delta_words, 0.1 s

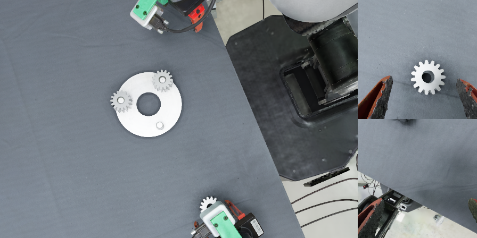R 6 720 330, 14 97 -20, -68 24 69, 83. L 66 772 -53, -36 77 52, 82 0 57, 61. Camera 823, 0 99 17, 100 0 0

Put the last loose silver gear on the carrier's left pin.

L left 1 down 10 away 6 open 1
